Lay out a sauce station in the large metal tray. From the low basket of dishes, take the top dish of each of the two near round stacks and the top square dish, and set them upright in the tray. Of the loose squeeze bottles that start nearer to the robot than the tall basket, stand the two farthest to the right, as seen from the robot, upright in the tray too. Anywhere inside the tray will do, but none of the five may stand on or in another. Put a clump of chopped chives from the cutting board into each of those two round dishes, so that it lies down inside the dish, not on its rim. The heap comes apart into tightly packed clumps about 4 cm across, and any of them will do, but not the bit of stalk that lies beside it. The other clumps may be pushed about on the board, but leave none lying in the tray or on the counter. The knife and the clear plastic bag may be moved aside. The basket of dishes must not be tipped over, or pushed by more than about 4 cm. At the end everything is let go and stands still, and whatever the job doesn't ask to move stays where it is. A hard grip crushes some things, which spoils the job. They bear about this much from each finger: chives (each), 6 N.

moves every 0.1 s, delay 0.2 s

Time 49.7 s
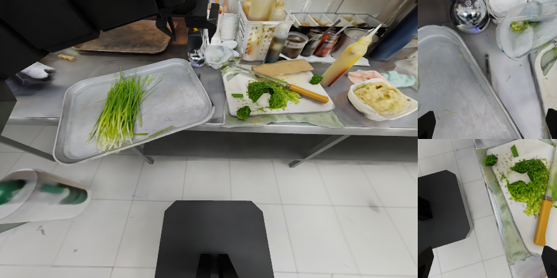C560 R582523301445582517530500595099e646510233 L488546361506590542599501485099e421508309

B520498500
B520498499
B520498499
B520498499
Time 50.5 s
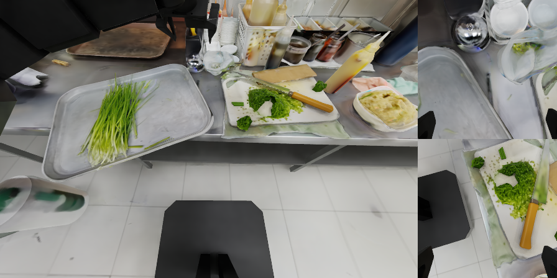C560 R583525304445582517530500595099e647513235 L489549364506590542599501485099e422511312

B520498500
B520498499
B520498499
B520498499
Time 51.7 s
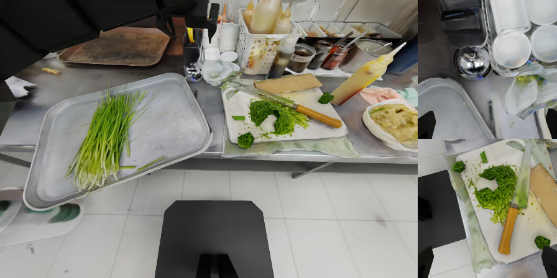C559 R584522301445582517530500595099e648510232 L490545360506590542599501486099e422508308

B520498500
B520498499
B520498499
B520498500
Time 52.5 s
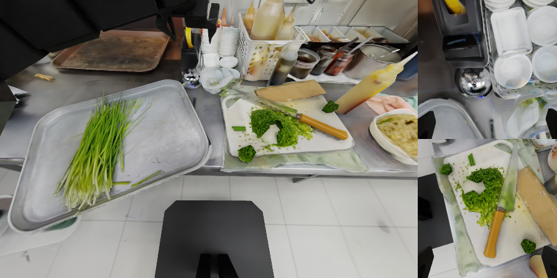C560 R583524300445582518531500595099e647512231 L490547361506590542599501484099e422510309

B520498499
B520498500
B515499500
B510499500
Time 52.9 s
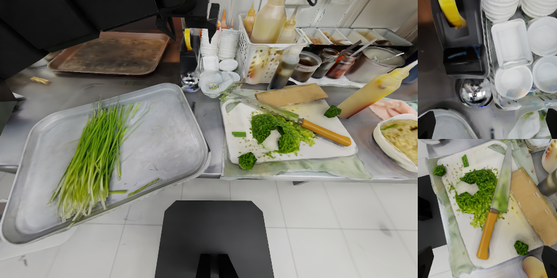C558 R580523304445582517529500596099e645511235 L486546363505590542599501486099e419509310

B506499499
hold
hold
hold
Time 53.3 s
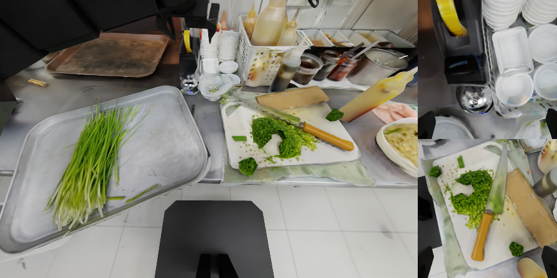C559 R585520302445582517530500596099e650507234 L491543361505590542599501486099e424505309

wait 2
L503503502500499500473
L507506504500497500473
L514513508500495500485
L520518512499493501500e530495510
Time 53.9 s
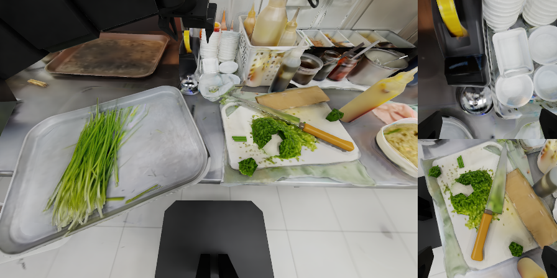C559 R585520302445582517530500596099e650507234 L491544361505590543599500488071e426506309

L521521513499492501500e534494511
L518516515501492502500
L517510517502492501500
L515513514500493500500
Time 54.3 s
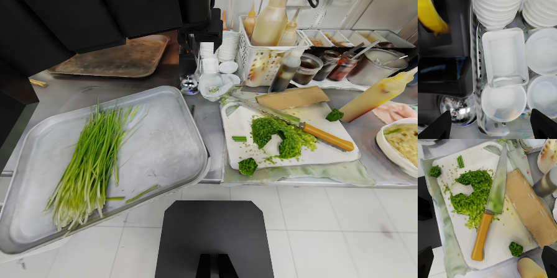C559 R585520302445582517530500596099e650507234 L499552365501591542600500498070e436507313

L510514510500495501500
L505513508500496501500e513503503
L503509508e509500502
L502508506
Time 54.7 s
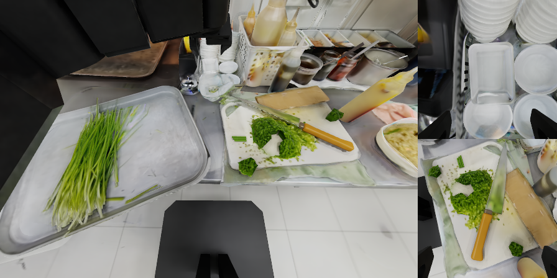C559 R585520302445582517530500596099e650507234 L504556369498590543600500505070e443509315

L502506507
L503508505
L503506503
L503504503
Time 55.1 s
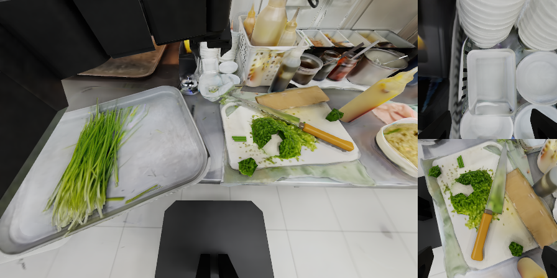C559 R585520302445582517530500596099e650507234 L504560371497591542600501506070e445510315

L502505504
L502505504
L502503503
L502500503
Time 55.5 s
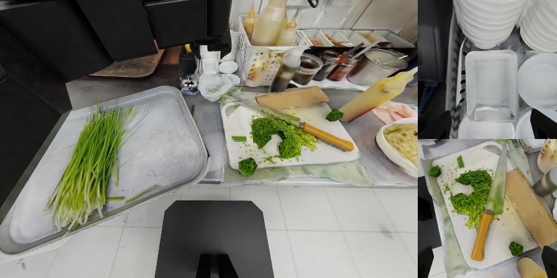C559 R585520302445582517530500596099e650507234 L504562372497591541600501506070e445511315

L502499502
L502499502
L503499502
L503499502
L502499501
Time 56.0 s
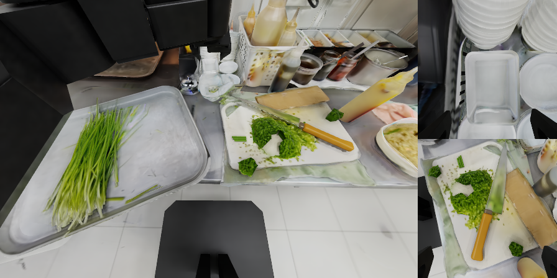C559 R585520302445582517530500596099e650507234 L504562372497591542600501506070e446512315

hold
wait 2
L500503501500499500500
L501506503
L501511505
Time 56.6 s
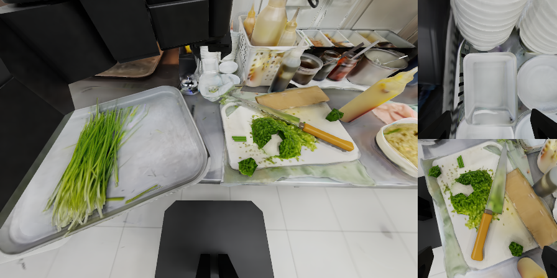C559 R585520302445582517530500596099e650507234 L504562372496591542600501506070e446512315

L501514507
L499515507
L499514506499498500500
L500510505
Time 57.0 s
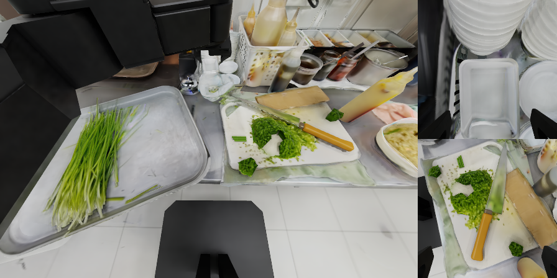C559 R585520302445582517530500596099e650507234 L505567375496591542600501506070e448515316

L500508505
L500505503
L499504501
L500501501501500500483
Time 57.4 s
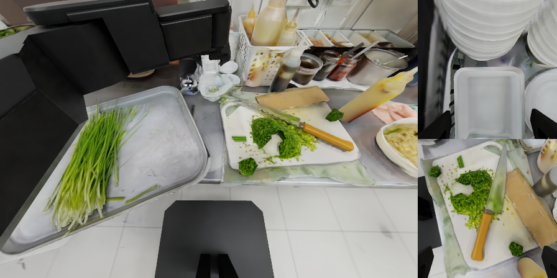C559 R585520302445582517530500596099e650507234 L504571377496591541600501508070e449518316

L501500500501500499483
L501500499500501499491
L501500499499501500495
L500500499499500500495
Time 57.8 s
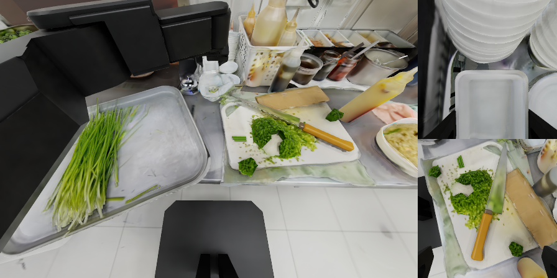C559 R585520302445582517530500596099e650507234 L505571377496591542600500508059e449519316

L500500499500500500495
L500497499500500500505
L500495499
L499482501
L500470502
L497457504502501501500
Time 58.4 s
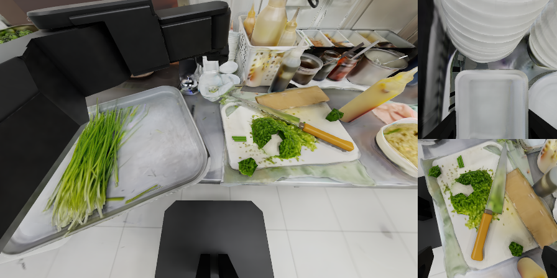C559 R585520302445582517530500596099e650507234 L505571376496591541600500508059e449516316

L495454501502502500500
L491466495502505500500
L484477490501506500500
L478490484500508501500
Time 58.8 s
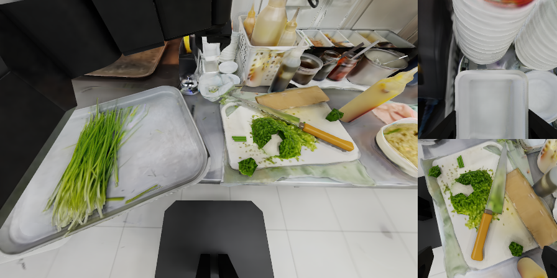C559 R585520302445582517530500596099e650507234 L504555377498590543600500505059e446508315

L478494481501510501500
L478497478501510500500
L478498477500510500500
L479500476500510500500e464495487
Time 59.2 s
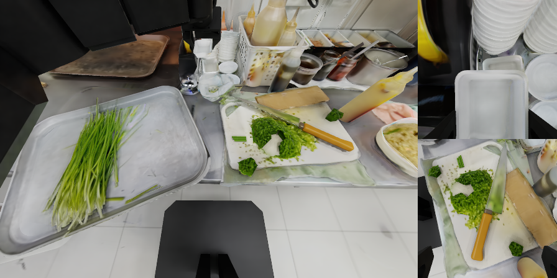C559 R585520302445582517530500596099e650507234 L496553371502590543600501494059e434506312

L479499477500510500500
L477498478501510501500
L476498478500509500500
L478500477500509500500
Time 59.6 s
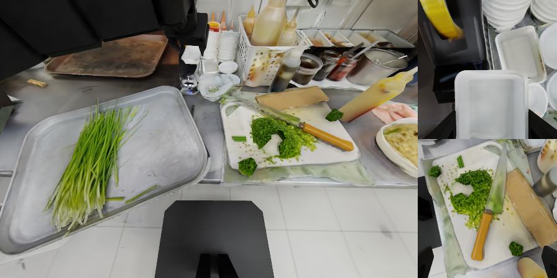C559 R585520302445582517530500596099e650507234 L488554363508591542598501481059e421506307

L479503477500508500500
L480504477500508500500
L479507477500508500500
L479509478500508500500
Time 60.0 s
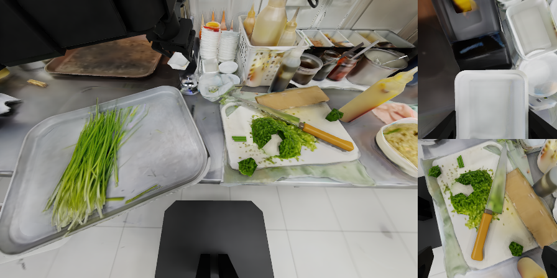C559 R585520302445582517530500596099e650507234 L480554355512590541595501470059e409506300

L479510478500507500500
L480512479499506500500
L480513478499506500500
L480514479500506500500
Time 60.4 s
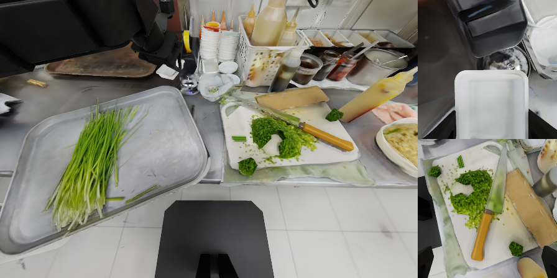C559 R585520302445582517530500596099e650507234 L472558348516591539592501460059e399508293

L479515479500505500500
L479518479499505500500
L480518479499505500500
L479517479499505501500
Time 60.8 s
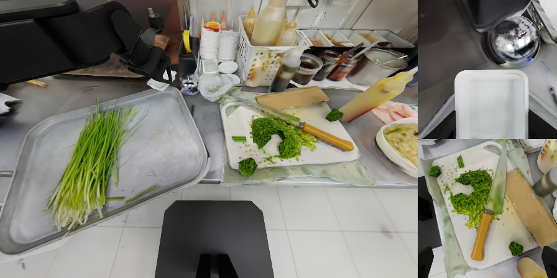C559 R585520302445582517530500596099e650507234 L465564342520590538588500453059e391511285

L480516480499505501500
L487511486
L489510488500502500500
L491510488501504500500
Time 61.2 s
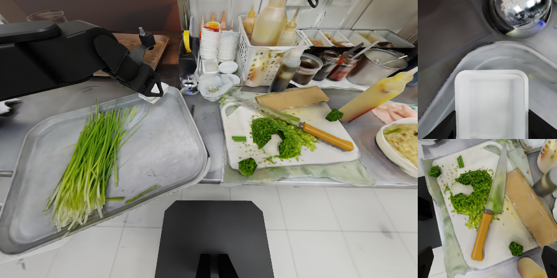C559 R585520302445582517530500596099e650507234 L458569336521591536586500448059e385512277

L487511487
L490510489499501501500
L495508491
L495509492499502500500
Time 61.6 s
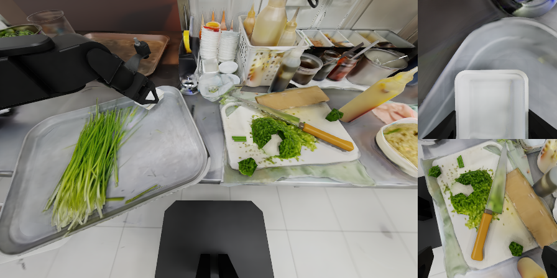C559 R585520302445582517530500596099e650507234 L455572333523591536584501445059e382513274

L495507493
L495507495
L496508496
L496508496
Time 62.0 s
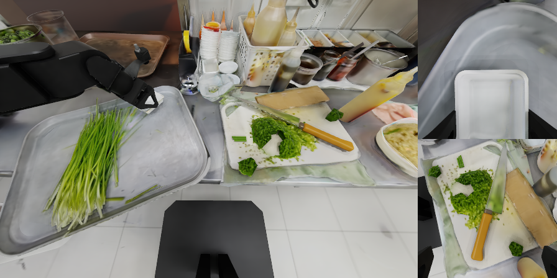C559 R585520302445582517530500596099e650507234 L455575332524591535582500443059e381514272

L496506497
L496504498
L496503498
L496503498
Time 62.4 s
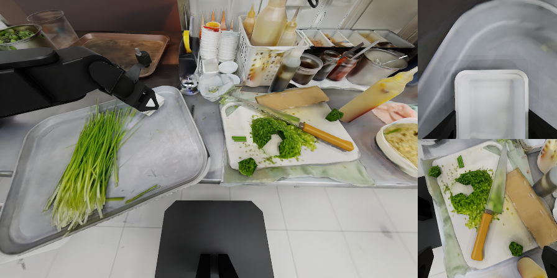C559 R585520302445582517530500596099e650507234 L455577331524591535582500443059e381514272

L496502498
L496502498
L496501499
L498501499
hold
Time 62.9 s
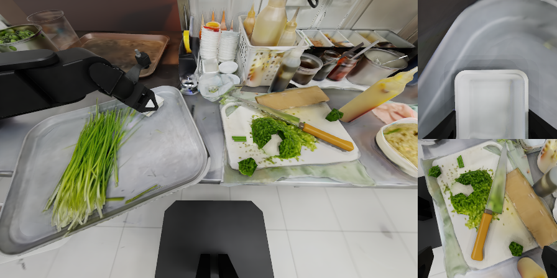C559 R585520302445582517530500596099e650507234 L454577331523591535583500444059e381514272

hold
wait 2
L500500500500500500514
L500500500500500500513
L500500500500500500509
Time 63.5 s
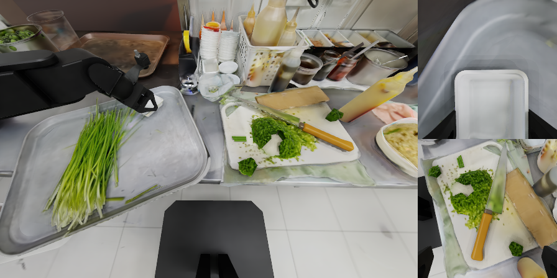C559 R585520302445582517530500596099e650507234 L454577331523591535583500444062e381514272

hold
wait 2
L499496498
L498491497
L501482497
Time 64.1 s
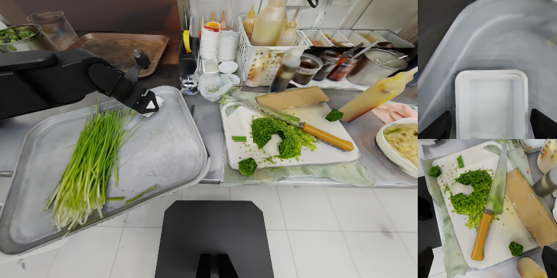C559 R585520302445582517530500596099e650507234 L453577331523591535583500444070e381514271

L505474499
L514469506503501499500
L519471510503501499500
L526475511501503498500
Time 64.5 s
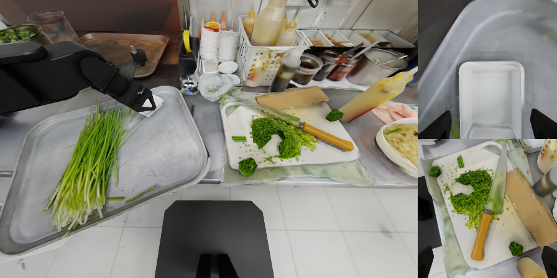C559 R585520302445582517530500596099e650507234 L452572331521591535584502446070e381512272

L530474513501503498500
L526475515
L525477517
L525480518500501499500
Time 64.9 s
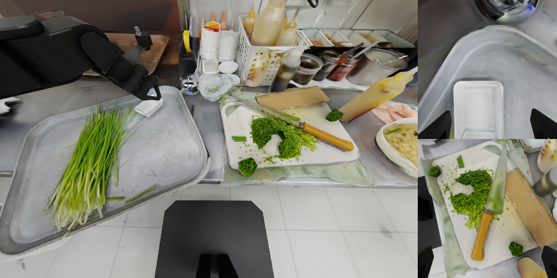C559 R585520302445582517530500596099e650507234 L461564333522591534583501444070e385510277

L526482518
L527484520500501499460e521500524
L527486519498501499460e521500524
L528490520497501498465
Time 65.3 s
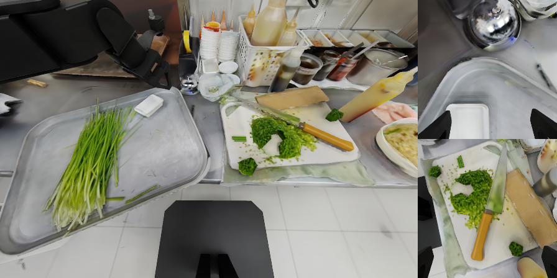C559 R585520302445582517530500596099e650507234 L469559338522592532582500442057e391509285

L528494520497501498485
L528493520497501498500
L529493519496501498500
L529492520496501498500
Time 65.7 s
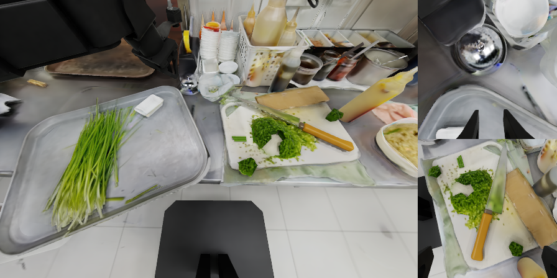C559 R585520302445582517530500596099e650507234 L479559344524593527581496441021e400509294

L529491521497501498500
L528491521497501499500e529488519
L529491520496501499500e530486518
L527492521498500500500
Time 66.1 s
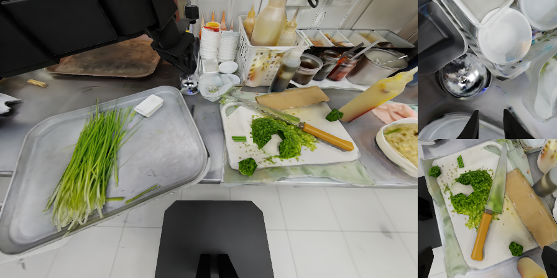C559 R585520302445582517530500596099e650507234 L489558349527594519579490439021e409509301

L528495519496500499500
L527498517496501499500
L527498519497500499500
L525501517496500499500e530492512
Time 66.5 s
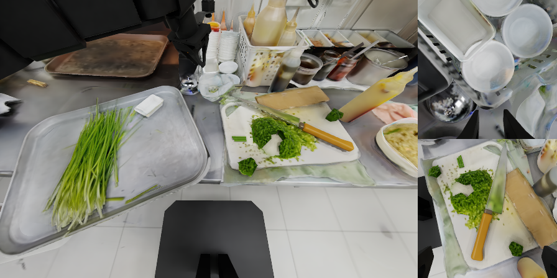C559 R585520302445582517530500596099e650507234 L499557356527595516578488438021e420506307

L525505516497500499500e530493511
L519507516499500501500
L517507513
L514507509
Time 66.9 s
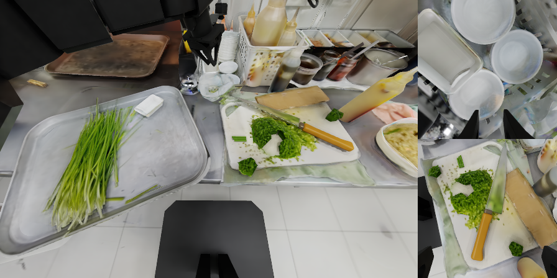C559 R585520302445582517530500596099e650507234 L507560361528595511577485438021e429506311

L512508506
L511510504
L510509503
L509507503e511497503
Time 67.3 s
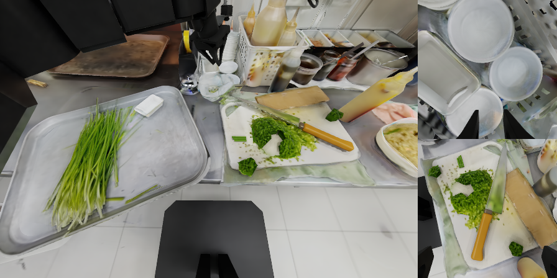C559 R585520302445582517530500596099e650507234 L510563363528595511577484438021e434507312

L509506503e511496503
L507502502
L509498503
L509501503
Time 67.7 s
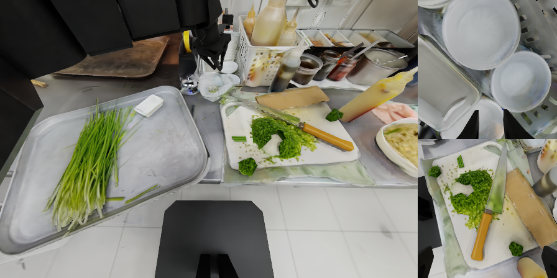C559 R585520302445582517530500596099e650507234 L511567364527596510577484438021e436508313

L508501503
L507498502
L505498501
L505498500
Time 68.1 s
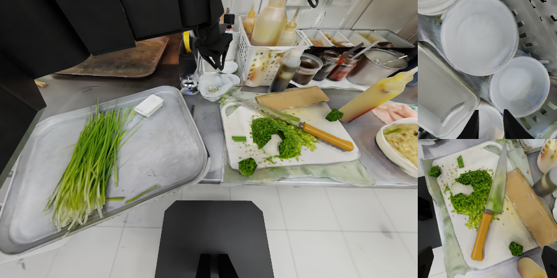C559 R585520302445582517530500596099e650507234 L512567365528595511577485438021e437508313

L505498500
L505498501
L503499501
hold
hold
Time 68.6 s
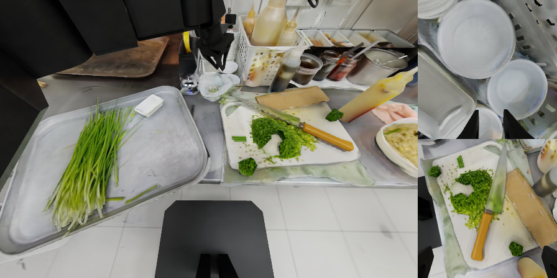C559 R585520302445582517530500596099e650507234 L513567365528595511577485438021e438508313

hold
L501503500
L503506500
L506511501
L508517500
L507521499
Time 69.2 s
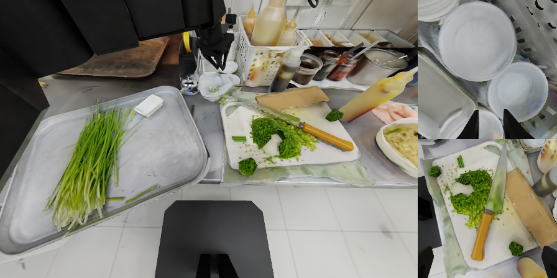C559 R585520302445582517530500596099e650507234 L514567365528595511577485438021e439508314

L505520499
L503514501
L502511501
L502509501
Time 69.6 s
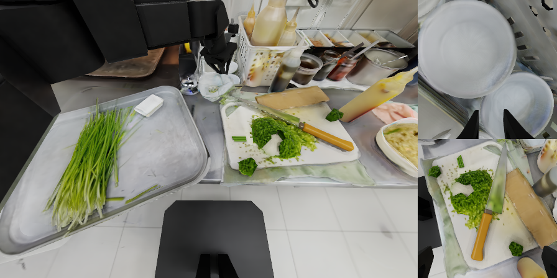C559 R585520302445582517530500596099e650507234 L517574365529595510577483438021e442511314

L502507500
L501505500500500500478
L500504500500500500478
L500503500500500500491
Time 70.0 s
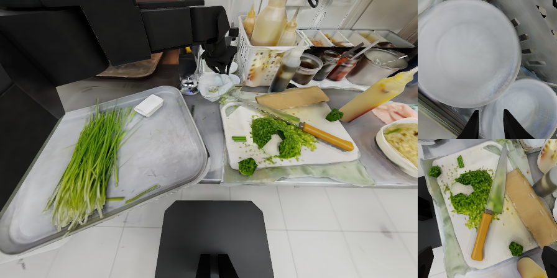C559 R585520302445582517530500596099e650507234 L517576365529595510577483438009e443512315

L500503499
L499503499
L500503499
L500501499
L500498499
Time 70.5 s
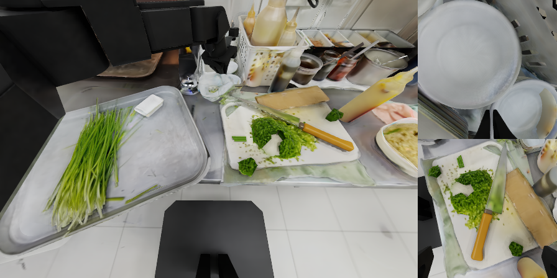C559 R585520302445582517530500596099e650507234 L517576366529595510577484438003e443512315

L500483499
L500469500
L500453501
L501439503
L499445496502501497497
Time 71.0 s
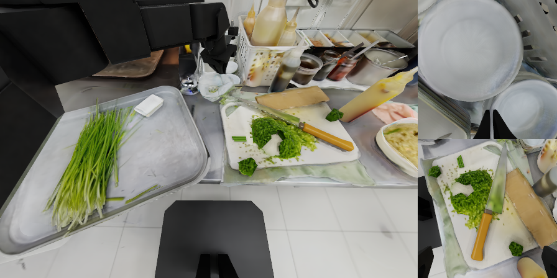C559 R585520302445582517530500596099e650507234 L516570365526596509578484439003e442509314

L495459489501501497497
L488476482499501497497
L486484477
L485487473500501497497
